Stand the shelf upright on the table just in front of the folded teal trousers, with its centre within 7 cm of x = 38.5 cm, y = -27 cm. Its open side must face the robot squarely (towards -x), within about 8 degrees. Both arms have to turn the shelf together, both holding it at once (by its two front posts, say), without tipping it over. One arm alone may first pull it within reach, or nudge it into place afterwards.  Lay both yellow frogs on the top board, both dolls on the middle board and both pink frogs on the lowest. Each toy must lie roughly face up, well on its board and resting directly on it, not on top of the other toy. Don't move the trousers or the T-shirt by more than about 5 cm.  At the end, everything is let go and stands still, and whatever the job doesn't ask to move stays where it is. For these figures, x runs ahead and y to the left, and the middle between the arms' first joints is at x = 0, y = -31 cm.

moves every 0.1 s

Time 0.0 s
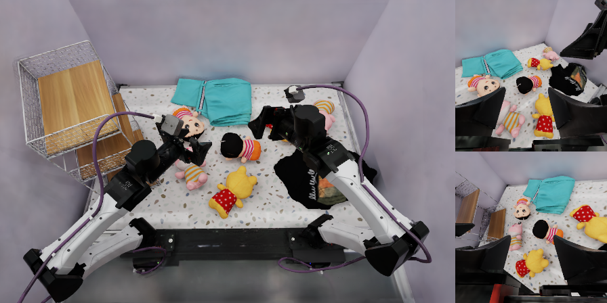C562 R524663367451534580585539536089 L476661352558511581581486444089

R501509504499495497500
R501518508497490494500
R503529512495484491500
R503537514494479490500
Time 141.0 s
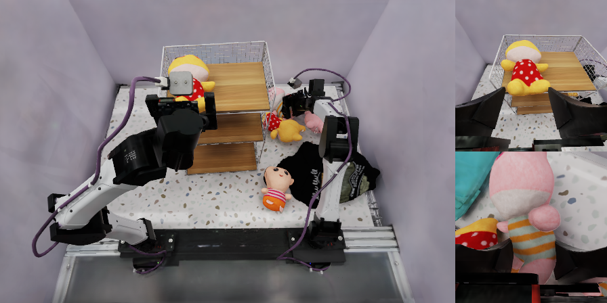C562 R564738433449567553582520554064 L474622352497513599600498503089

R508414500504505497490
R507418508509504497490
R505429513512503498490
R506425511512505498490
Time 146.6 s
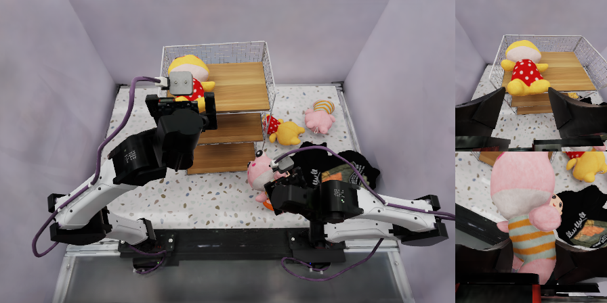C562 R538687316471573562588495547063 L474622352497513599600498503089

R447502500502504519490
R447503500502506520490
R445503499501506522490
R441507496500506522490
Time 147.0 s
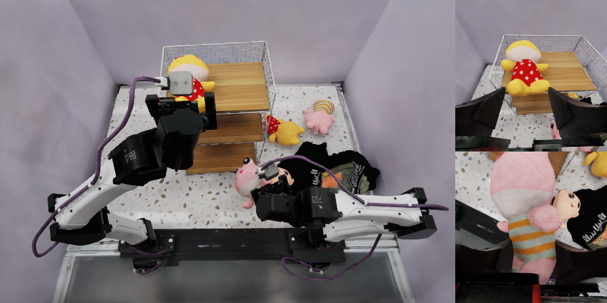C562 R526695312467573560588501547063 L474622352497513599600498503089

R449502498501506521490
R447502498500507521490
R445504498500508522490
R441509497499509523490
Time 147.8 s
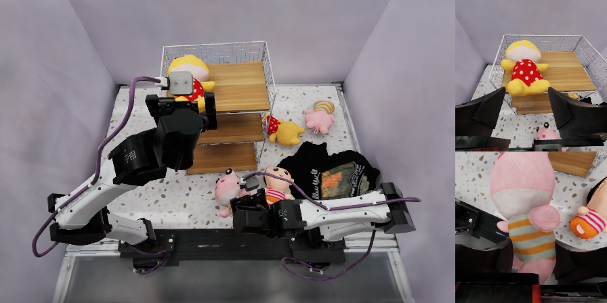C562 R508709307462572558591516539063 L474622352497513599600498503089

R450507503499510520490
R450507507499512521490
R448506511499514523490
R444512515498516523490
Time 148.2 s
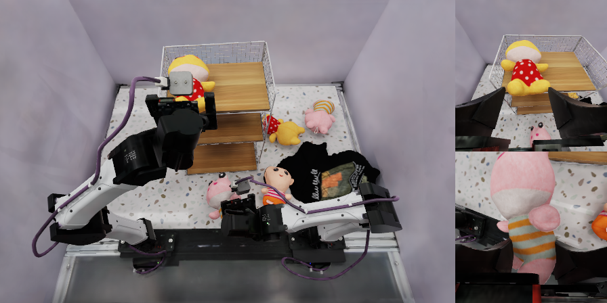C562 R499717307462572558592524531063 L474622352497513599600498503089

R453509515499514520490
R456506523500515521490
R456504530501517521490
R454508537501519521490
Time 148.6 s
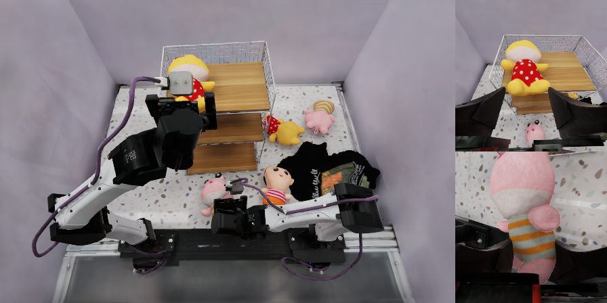C562 R493724309463571559593530522063 L474622352497513599600498503089

R460504532501515518490
R462495537502514518490
R461485543504514519490
R460485552504515519490
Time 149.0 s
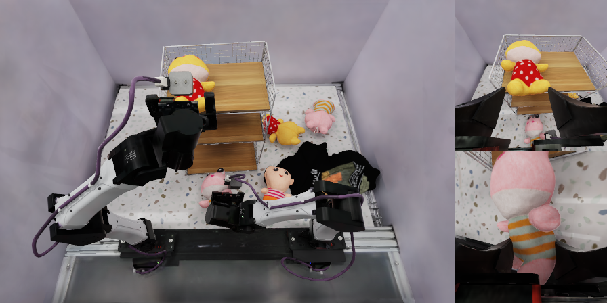C562 R489732318469572563594532509063 L474622352497513599600498503089

R462484543504512517490
R463480544504511516490
R464477546505509515490
R463476554505510515490
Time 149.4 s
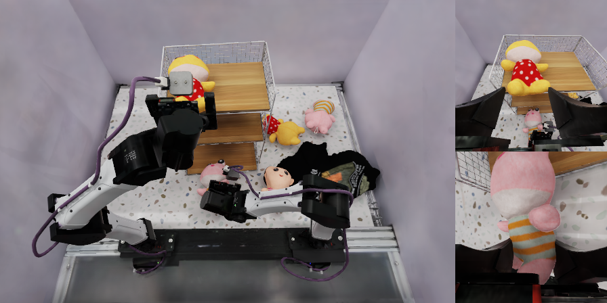C562 R486733328474571566594535499063 L474622352497513599600498503089

R468479546505508514490
R469481546505507512490
R469482546505507511490
R466481550505507512490
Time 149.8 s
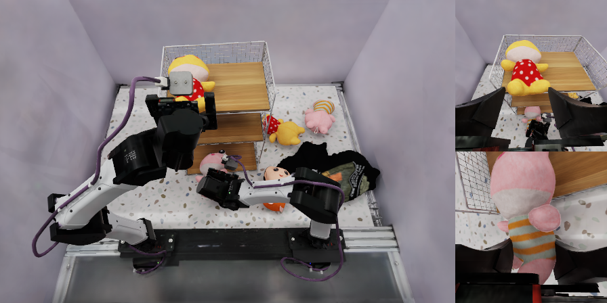C562 R483733340479569569593536491063 L474622352497513599600498503089

R470482555505508511490
R473483552504507510490
R473482546505506510490
R475482533505504510490
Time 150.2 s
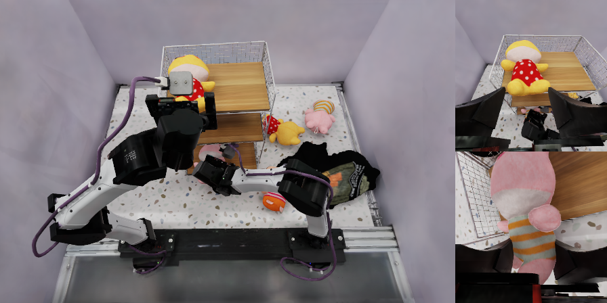C562 R480733354485569571591538483063 L474622352497513599600498503089

R478484528505503509490
R479484527504503508490
R478484530504503508490
R479484530505503509490
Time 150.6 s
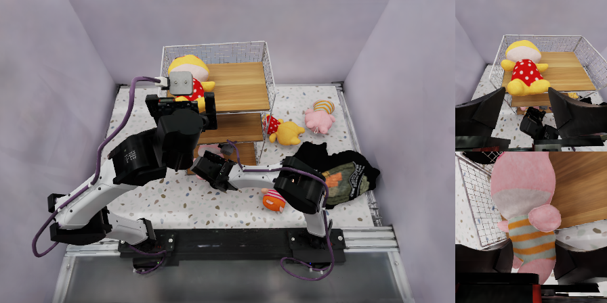C562 R479733358486569571590538480063 L474622352497513599600498503089

R481484527505503508490
R482485522505502508490
R480486520505501509490
R481488519505501509490
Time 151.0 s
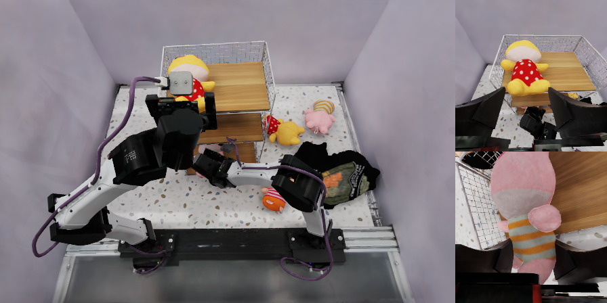C562 R479733360488569571590538479063 L474622352497513599600498503089

R481491520505502509490
R480492520505502509490
R479489519506501510490
R480487519506501510490
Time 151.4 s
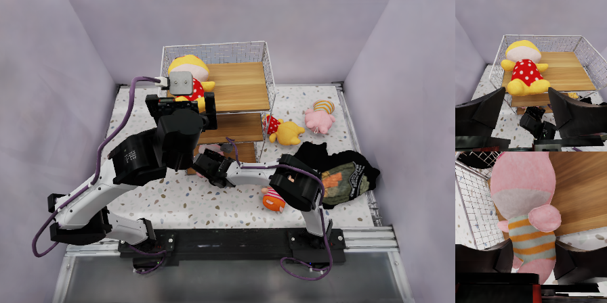C562 R478735361488569571590537479063 L474622352497513599600498503089

R480487518506501510490
R481487518506501509490
R482487517505501509490
R482487517505501509490
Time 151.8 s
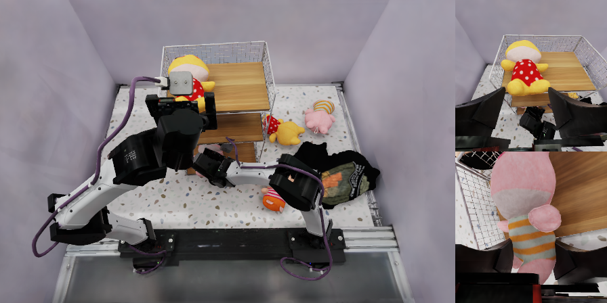C562 R478734362487569572590538479063 L474622352497513599600498503089

R483487516505501509490
R485488512505501508490
R488489507504500506490
R490490504503500504490
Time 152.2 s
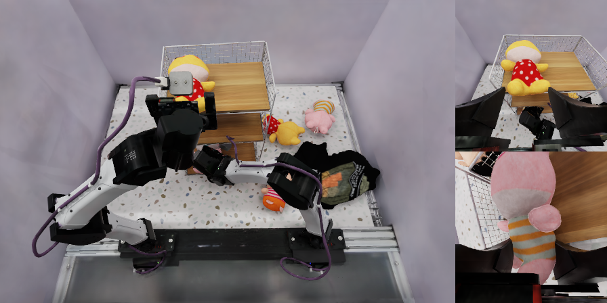C562 R475733365485566574587544479063 L474622352497513599600498503089

R494492503502500503490
R497496501
hold
R502501499
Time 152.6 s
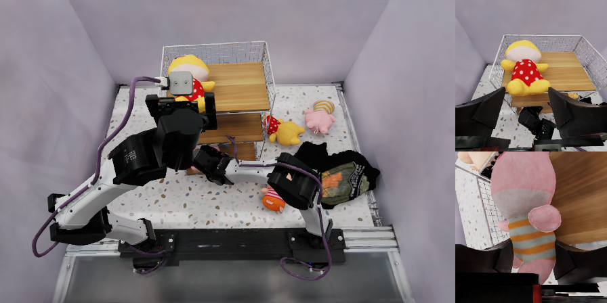C562 R473731366483564575586546480063 L474622352497513599600498503089

R503501499
R503501499
R502502499
R503501499
R503501499
R503501499
R502501499
R502501499
R502501499
R503501499
R502501499
R502501500500500499527
R502501500500500499527
R502501500500500500525
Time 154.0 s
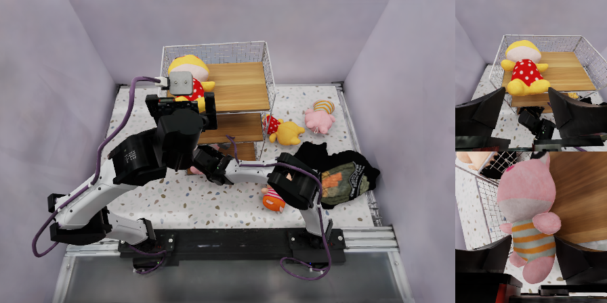C562 R473731365483565574586546480087 L474622352497513599600498503089

hold
hold
hold
hold
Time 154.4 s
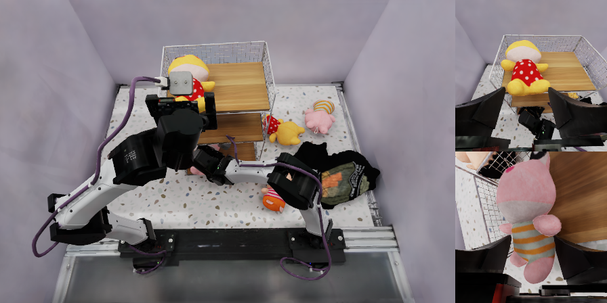C562 R474732365484565574587545479088 L474622352497513599600498503089

R501494494503502499500
R502487489506503499500
R504479482510505498500
R505472475512507498500
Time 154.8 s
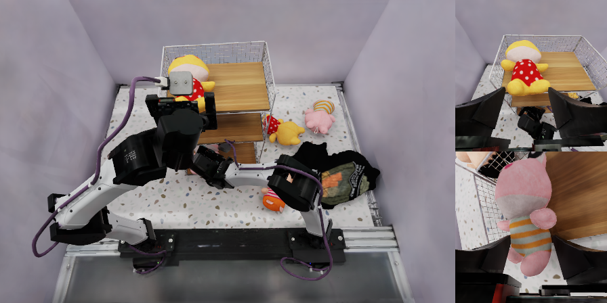C562 R475732363486563577588544480088 L474622352497513599600498503089

R507464471515509498500
R511461471517512498500
R513472481513510498500
R514483491509509498500
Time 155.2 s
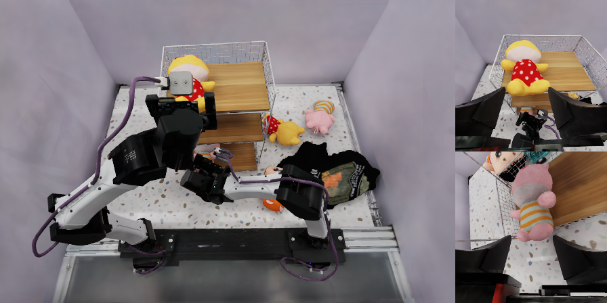C562 R474721353490551586587546483088 L474622352497513599600498503089

R513492501505507498500
R511496503503505498500
R508497502502503499500
R506497502501503499500
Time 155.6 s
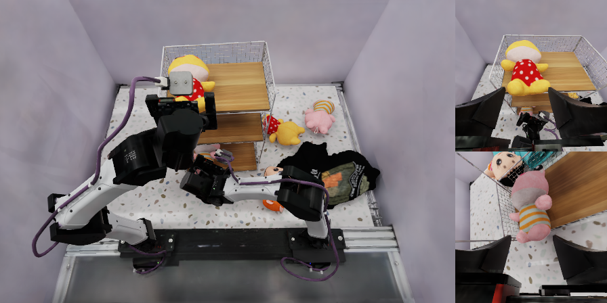C562 R476721353493548587587546481088 L474622352497513599600498503089

R505497501
R503497501
R501496501
R498495501
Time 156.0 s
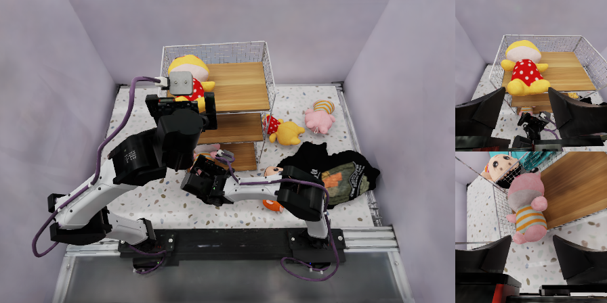C562 R478721353496548587587544479088 L474622352497513599600498503089

R498495501
R497496501
R497497501
R497497501
R497497501
R497497501
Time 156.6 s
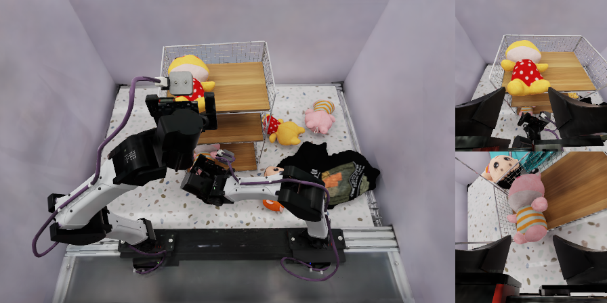C562 R478721353496548588587544479088 L474622352497513599600498503089

R497498501
R498499500
hold
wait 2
R508488497499497500500
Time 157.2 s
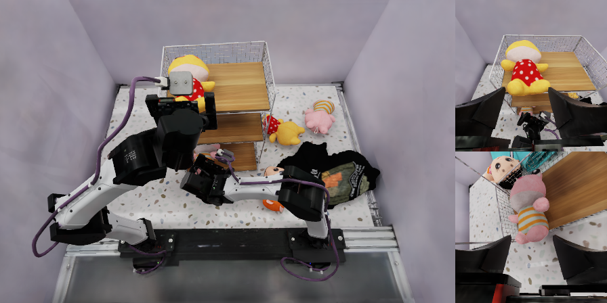C562 R477720353496548588587545479088 L474622352497513599600498503089

R516476494498495500500
R518474493498495500500
R526476489496493498500
R529486485494490494500
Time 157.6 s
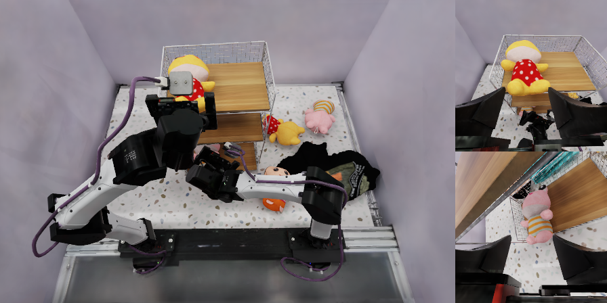C562 R480706354491545589583553482088 L474622352497513599600498503089

R535495482492488491500
R527503484492490491500
R527502484492489492500
R530505482492488491500
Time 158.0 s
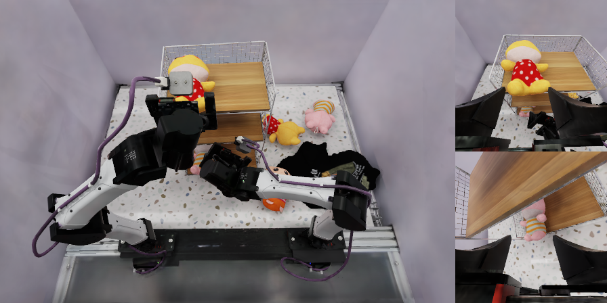C562 R490697351486547587585551486088 L474622352497513599600498503089

R537507479491487490500
R529507482493489491500
R529508482493488492500 L503510494498502500500
R532516480492487490500 L505519488497504500500
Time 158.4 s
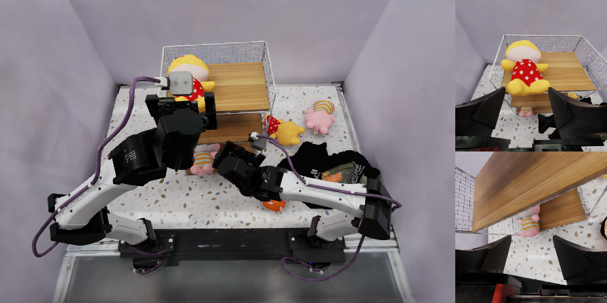C562 R499690348481548586586551490088 L474622352497513599600497503089

R540521478491486488500 L508529482495505500500
R530518481492488490500 L506525483496505500500
R529520481492488490500 L509527484495505501500
R530528481491487488500 L512532484495504502500
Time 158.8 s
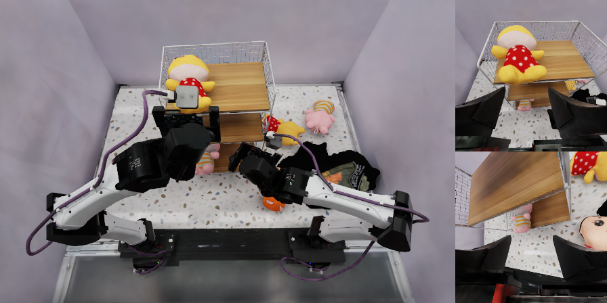C562 R512688345477551583588547495088 L477630348502517599600498498089

R539535479490487486500 L517539481494505504500
R529530482491488489500 L514533485495504504500
R527531482490488489500 L514532487495503504500
R527537483489488488500 L518534488495502505500
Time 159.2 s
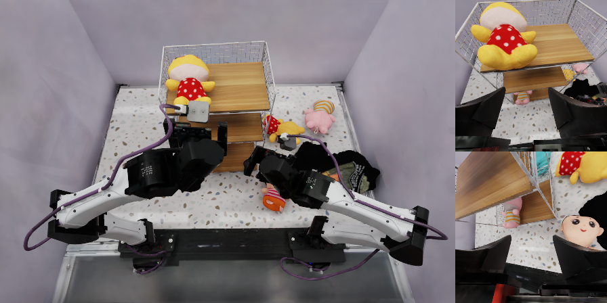C562 R523690342476555580591542498088 L482638343507522597600501493089

R534545482488488486500 L525541486495503507500
R526539483489489488500 L521536488495503507500
R524536486489491490500 L520536489496502507500
R524538490489492490500 L520533488496501506500
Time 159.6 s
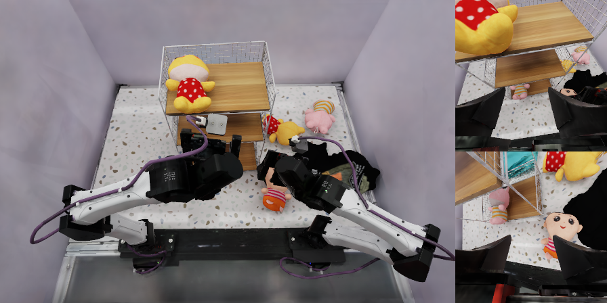C562 R535695340478559577593537499088 L489648340509527596599506489089

R530544493488494489500 L525538485496502506500
R523540493488493490500 L520533488496502506500
R514526503493495494500 L519533488497501506500
R507513515498498497500 L519532487497501505500
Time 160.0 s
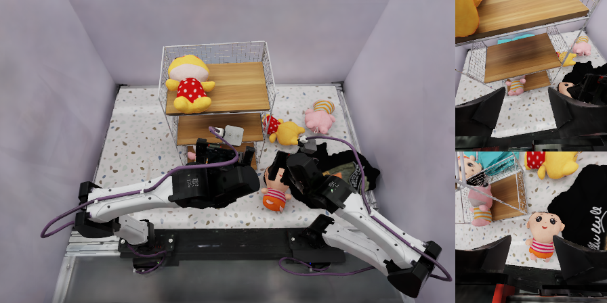C562 R545701342485564575595530494088 L496657337509531595599510487089

R508506525502501499500 L524537484496501505500
R502507522 L520531486497501505500
R496499524504499501500 L519531487497500504500
R492492526507499502500 L519529486497500502500
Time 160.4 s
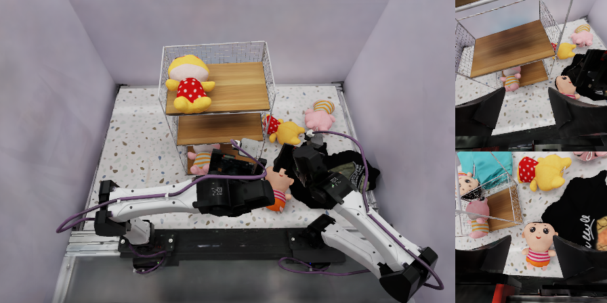C562 R549699349491561579595529488088 L504667334508534594598515486089

R492484531510501504500 L523533484497500501500
R492484528509501504500 L519527486497500501500
R492477529511502504500 L520526486497500500500
R493470531514503504500 L520525485497499499500
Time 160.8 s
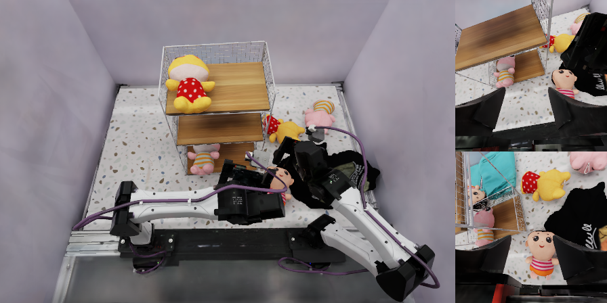C562 R549695355493555583594533487088 L510677331507537593597517485089

R495464535516504505500 L525529483497499498500
R496471529513503504500 L520523485497500498500
R495481521509501503500 L520524485497499497500
R493490513505499501500 L520523486497498495500
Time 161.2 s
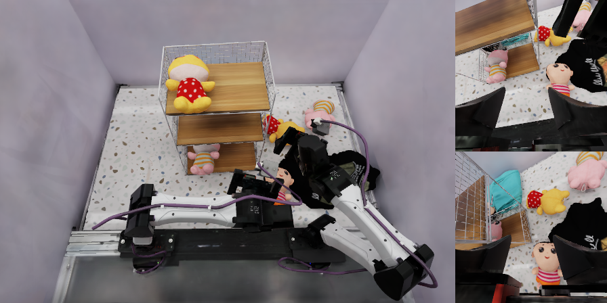C562 R550688361495546589592537485088 L516685327507539592597517485089

R492496510503498501500 L525528484497498495500
R492497509502498500500 L520525485497499497500
R492497508502497500500 L519526485497498496500
R493498507 L520524485497498493500
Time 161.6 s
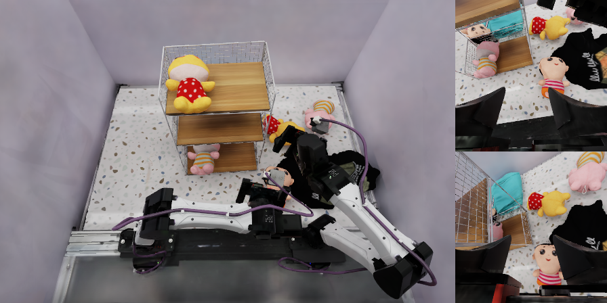C562 R549687362496545589592537486088 L522695324506541591598515487089

R495498504 L524528484497497492500
R496499501 L519524486498498494500
R497498500 L521526487498497493500
R497499499 L522527488497497491500
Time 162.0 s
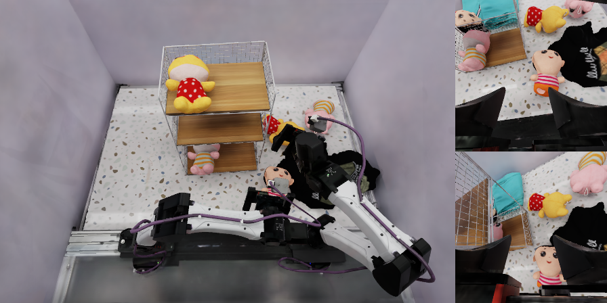C562 R548688364495544590592537487088 L528705321505542591599510490089

R498500498 L526528488497496489500
R498500498 L522525488497497491500
L519523491498498491500
L515518493498498492500
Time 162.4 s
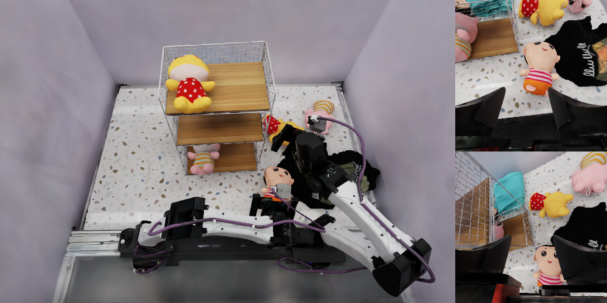C562 R548687363494544590592537488088 L534714319505544590600503493089

L513515496499498492500
L510517496499499495500
L509517497499499497500
L506515497
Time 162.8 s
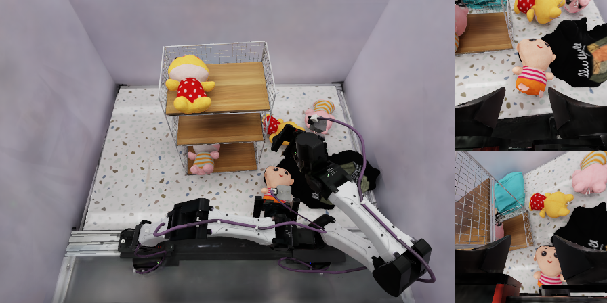C562 R548687363494544590592537488088 L537718319507544590600497494089

L504514498499499498500
R501502499 L504513498
R501502499 L503512499
R501502500 L502514499
